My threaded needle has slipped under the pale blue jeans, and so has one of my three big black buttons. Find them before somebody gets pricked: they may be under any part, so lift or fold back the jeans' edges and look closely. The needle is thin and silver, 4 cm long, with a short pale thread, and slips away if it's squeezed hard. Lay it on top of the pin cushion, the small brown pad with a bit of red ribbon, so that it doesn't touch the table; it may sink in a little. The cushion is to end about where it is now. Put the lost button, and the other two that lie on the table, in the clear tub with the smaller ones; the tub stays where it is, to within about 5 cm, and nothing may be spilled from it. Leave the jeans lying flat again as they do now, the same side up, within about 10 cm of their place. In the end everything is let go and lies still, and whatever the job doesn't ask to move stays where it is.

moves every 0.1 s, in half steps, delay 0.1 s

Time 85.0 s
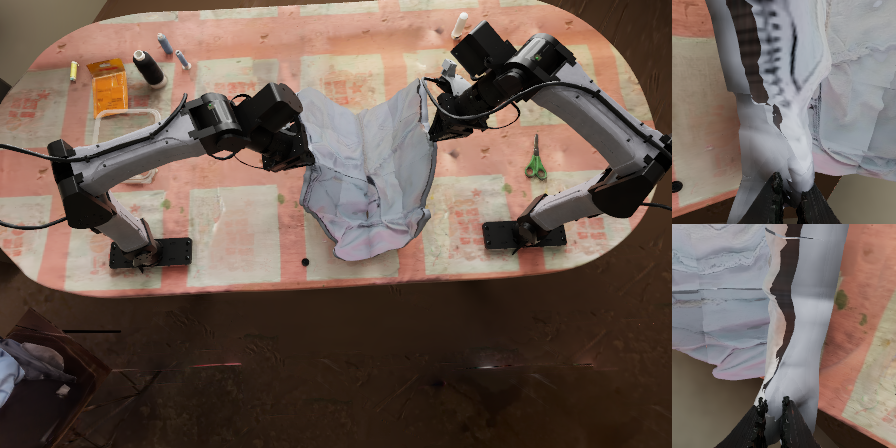C576 R541693339451586487585551513009 L480703331554584505583446513009

R518490491505496512492 L512606513504498505492
R512490490505498512492 L505606512504498505492
R510492494505500512492 L504604513505498503492
R507492495507500513492 L503608515506498501492
R504494497507500513492 L505608516506496501492
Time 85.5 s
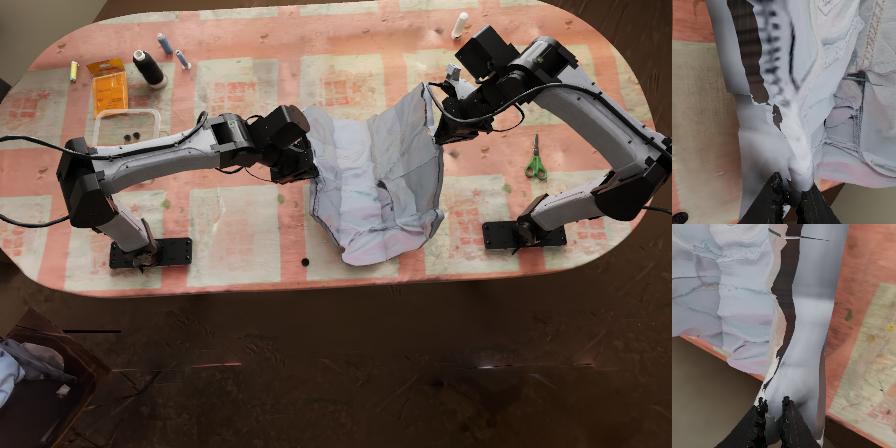C576 R543696338452587486586549514009 L480718330552585503585448513009

R500494500507500513492 L504606518507496499492
R499492502509500513492 L505596521508496497492
R495490504511500514492 L503586521509494496492
R495486506512500517492 L503568521508494497492
R495482506512500517492 L496564521507494499492
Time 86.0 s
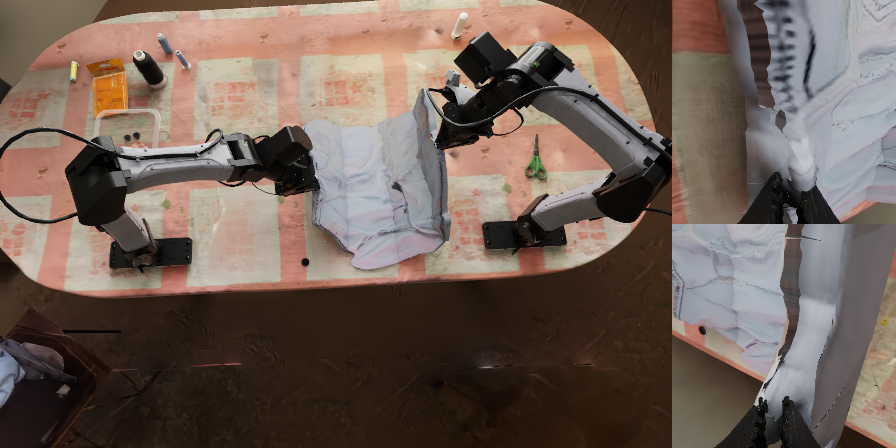C576 R545699337454587484587548513009 L480735329552586502585448512009

R494480508513500518492 L492560521507494499492
R492480507513500518492 L486564520506494501492
R491480509513500518492 L484564519504494505492
R490480511513500518492 L486556520504494505492
R489478512513502518492 L486550520504494505492
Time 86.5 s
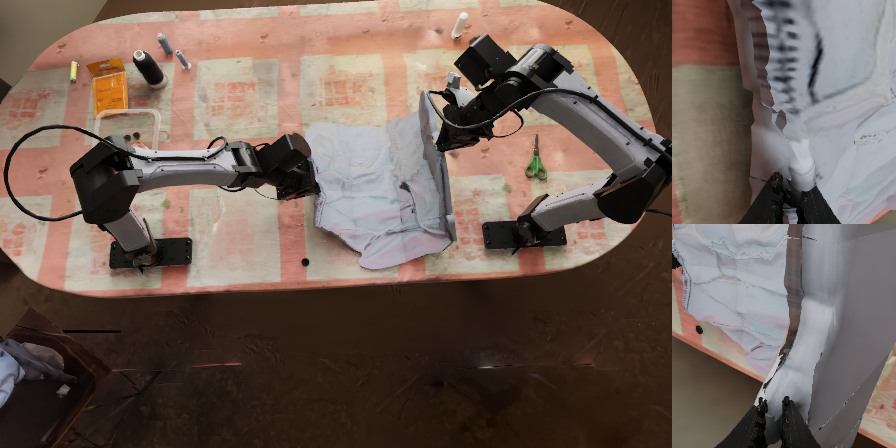C576 R545700336455588484587548513009 L480741329554584503584446512009

R489478512513500518492 L484548519504494505492
R489478512513500518492 L482548518504494505492
R489480512513500518492 L480550517506494505492
R487480512513500518492 L480550517505496507492
R485482512512500515492 L482546518505496507492
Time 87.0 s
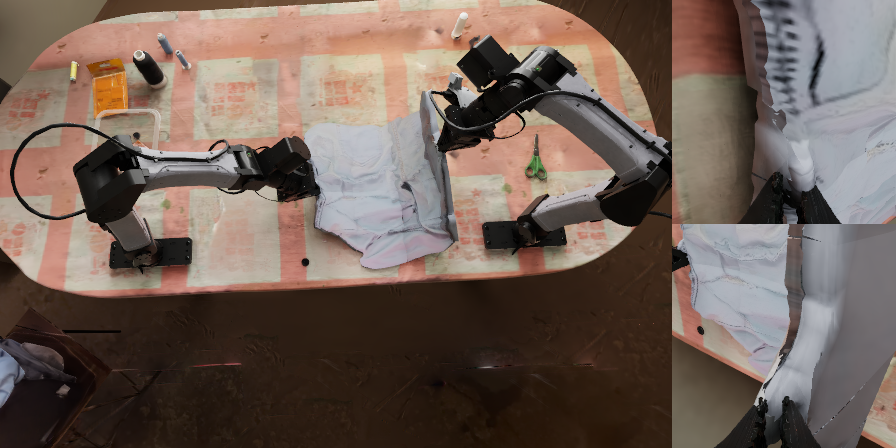C576 R546699336453587485586549513009 L480744329554584503583446512009

R484486514511500514492 L482540518505496507492
R483486516510498512492 L481536515505496507492
R486486515510498512492 L481534515506496505492
R487488516509498509492 L481534515505496507492
R490490515510500507492 L481534515505496507492
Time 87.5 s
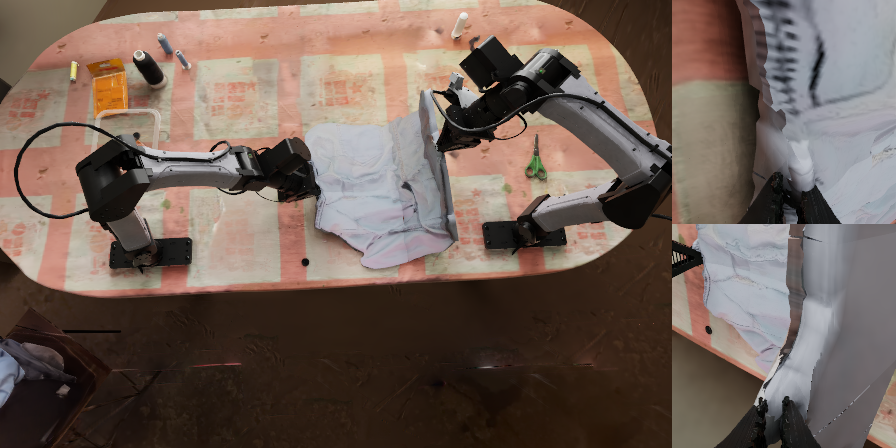C576 R545699336449585485584552513009 L480746330555584504583445512009

R494492512509500505492 L482528513504496506492
R497494510508500502492 L484522510504498506492
R498498508 L487512504
R500500504 L493506501
L494504499
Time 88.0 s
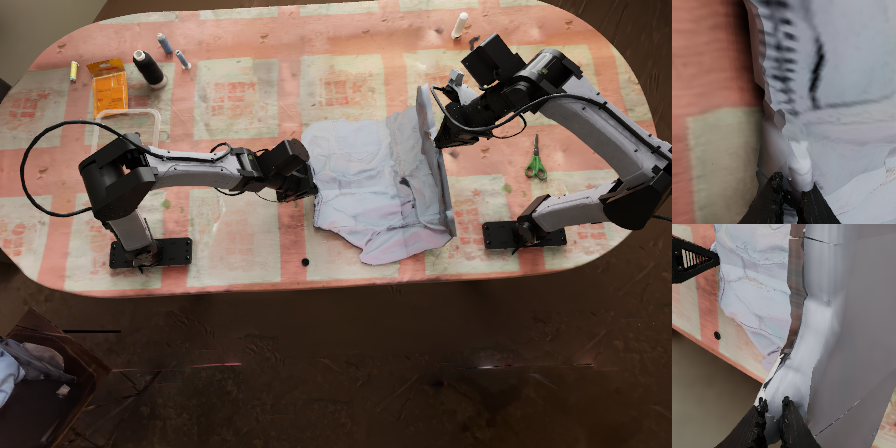C576 R543697337447584488583554515009 L478749332553584506583446514009

L494504499
L495504497
L495504497
L496502498
L497502496
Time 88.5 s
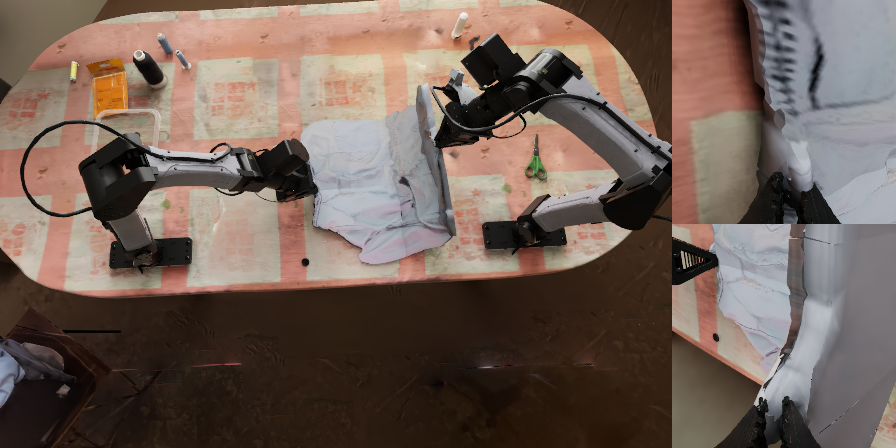C576 R544698338447584489583554515009 L478749332553585507584447513009

L497502496
L497502496
L497502496
L497502496
L497502496499500502530
L497502496499500502530
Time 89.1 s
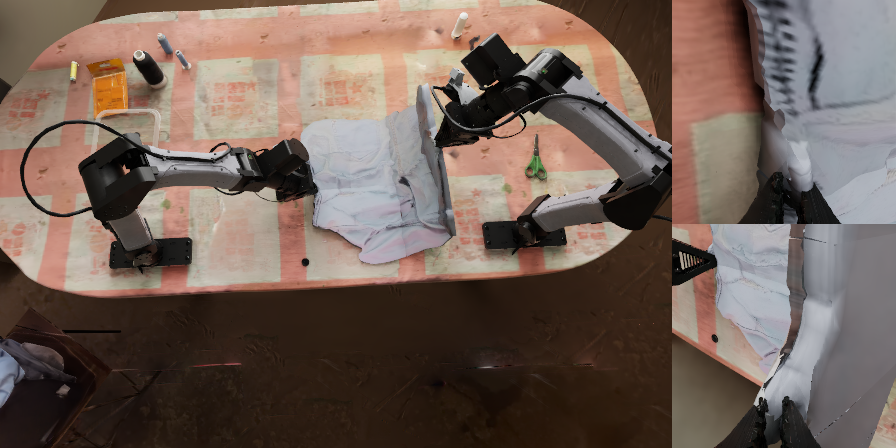C576 R544698338448585489583553515009 L478749332553585507584447512016

L497502496497500501522
L497502496
R502502496 L497502496
R502502496 L499502497
R502502496
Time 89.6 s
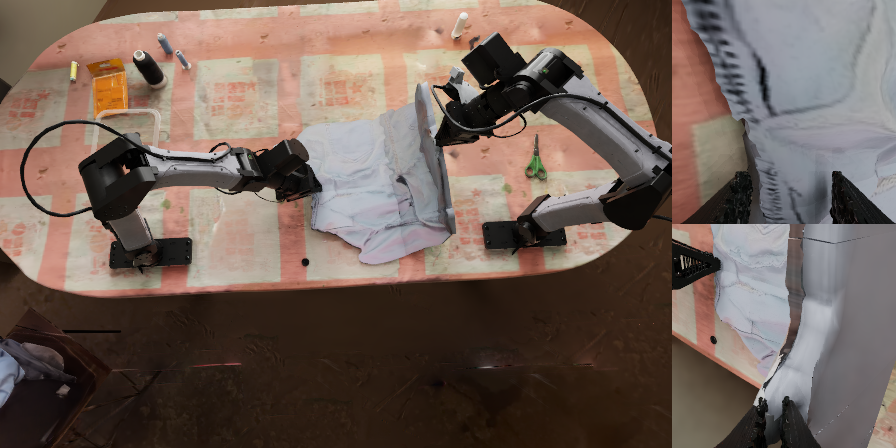C576 R544697338448585490583553516009 L478749332553585507584447511037

R500502496 L492470494
R500502496 L485436490
R502502496 L486428475500508504500
R502502496 L496418464507520504500
R502502496 L507432452512534504500
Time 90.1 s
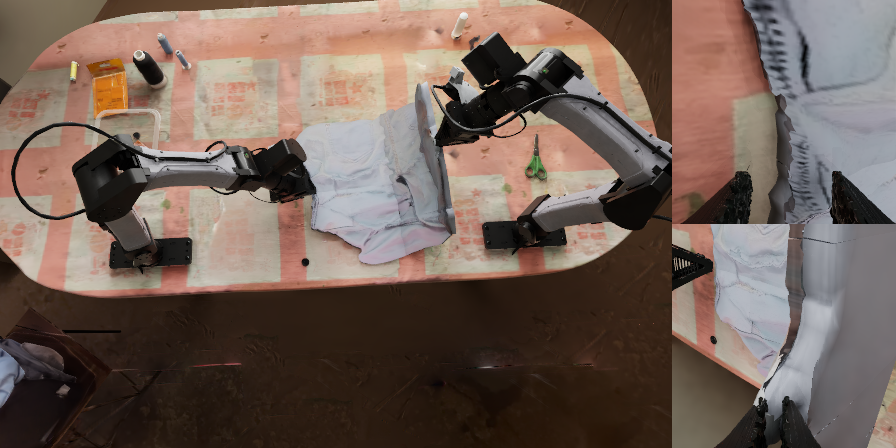C576 R544697338448585490583553516009 L474747330548588505587452512037

R500502496 L505452437513544509500
R500502496 L501466431514548512500
R500502496 L502466434517550511500
R502502496 L503466437518550509500
R502502496 L504468439519550512500
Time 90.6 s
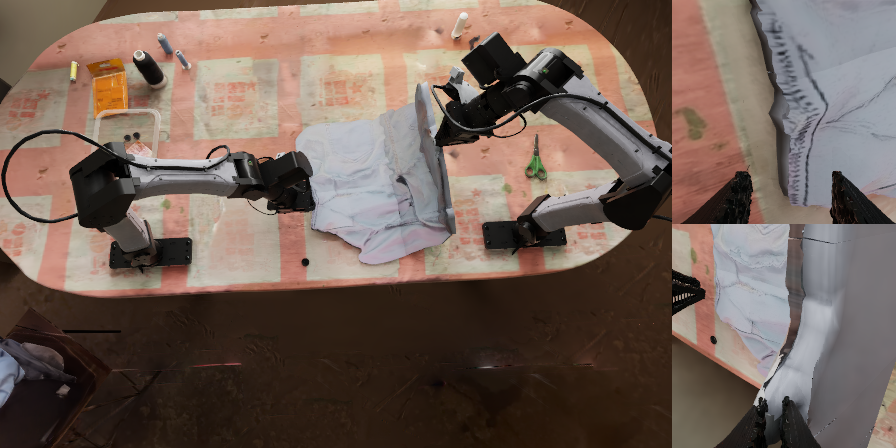C576 R544697338448585490583553516009 L473744318539592497591461487037

R502502496 L503470441519550512500
R502502496 L503474441520548513500
R502502496 L497484440519548516500
R502502496 L494492441518548518500
R500502496 L493496443520548519500
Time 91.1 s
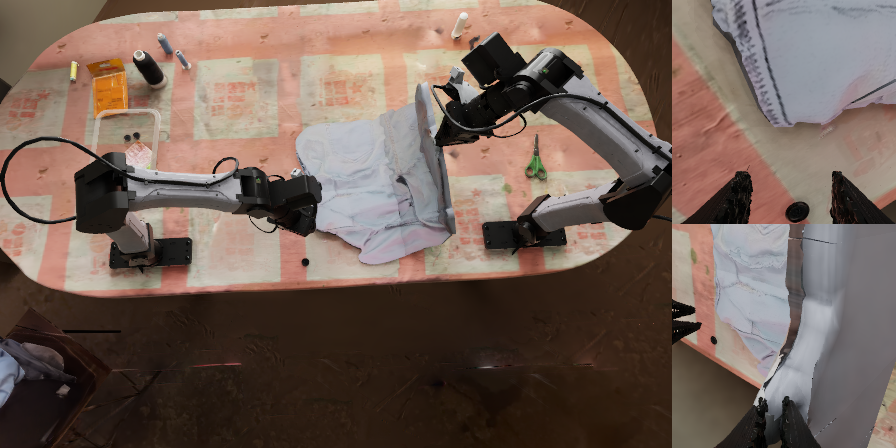C576 R544697338448585490583553516009 L473741303529595494584471455037

R500502496 L493498443519548521500
R502502496 L495494462515536514500
L495494466513532514500
L492494471514530512500
R500502496 L496494469514530512500
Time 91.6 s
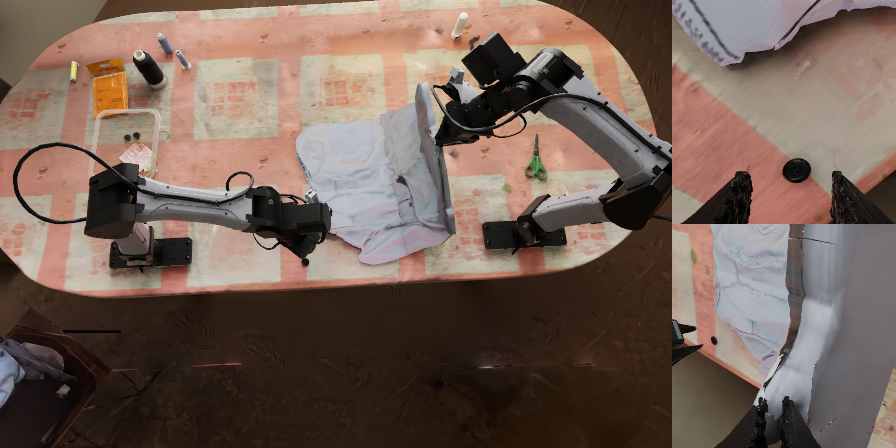C576 R544697338448585490583553516009 L472742294519598495574482435037

R500502496 L499492475512524508500
L499492479510520507500
L500492487508518506500
L500492482508518506500
L501492480508520506500
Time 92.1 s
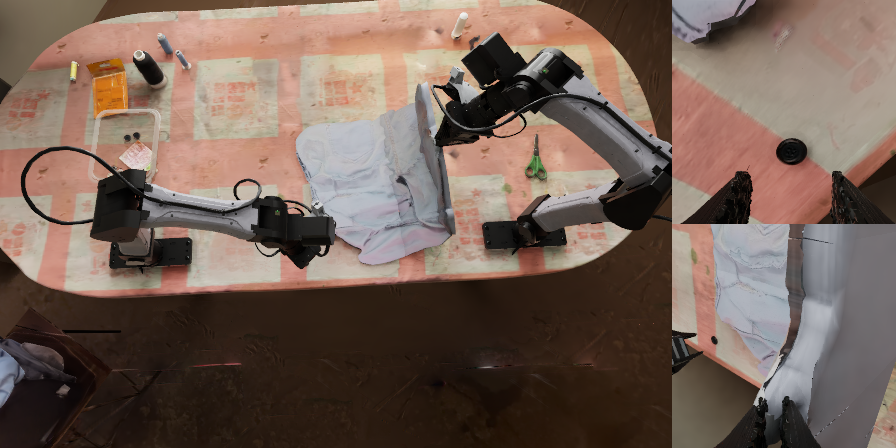C576 R544697338448585490583553516009 L472742290514599496566487426037

L499492479510518507500
L501492480510518507500
L501492485509516505500
L500492491507512504500
L499492497505508503500
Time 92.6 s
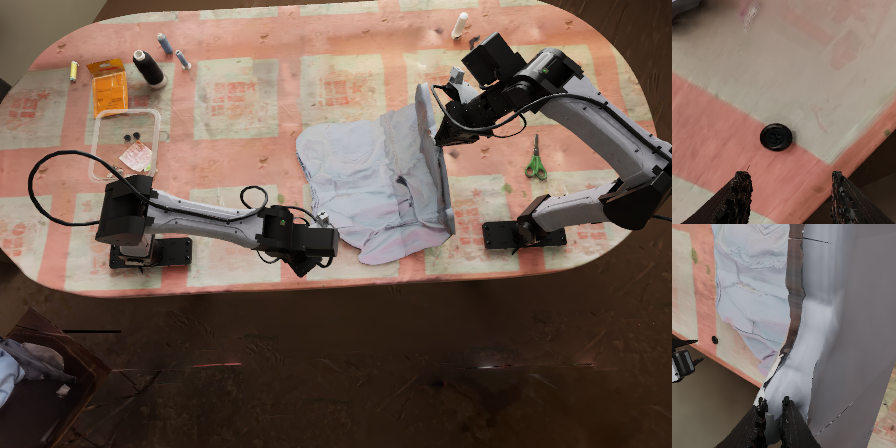C576 R544697338448585490583553515009 L472742286511599497561491421037

L502492501506506501500
L503492499504504500500
L504492500504504500500
L503494499
L501496498
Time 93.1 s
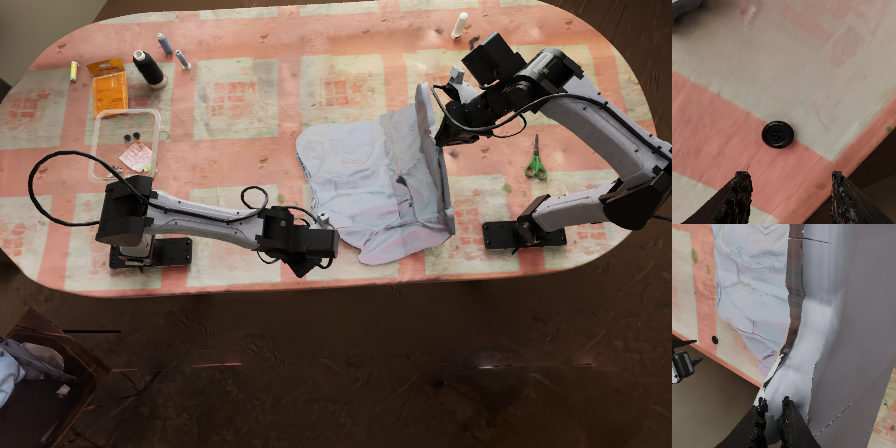C576 R544697338448585490583553515009 L472741286511599498559492420037

hold
hold
hold
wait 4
L501520503500500504500
L498536504502500510500
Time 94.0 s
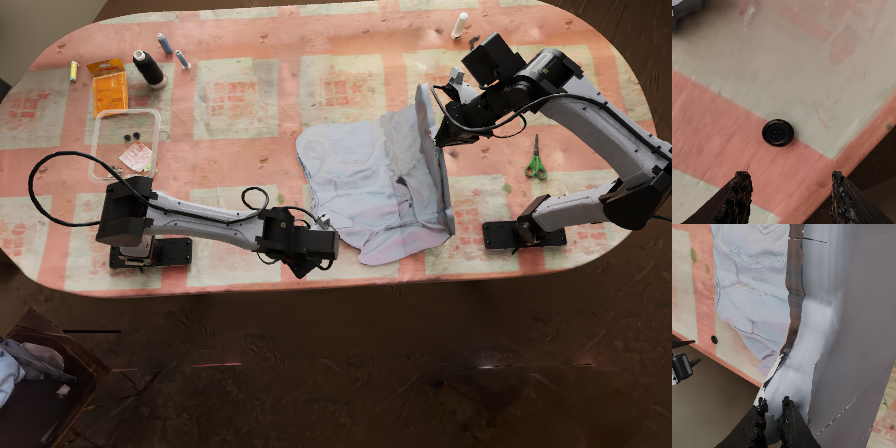C576 R544697338448585490583553515009 L472741286510599499559493419037

L498542504501500512500
L497540505502500510500
L500530504501500507500
L502524505
L504520506501500503500
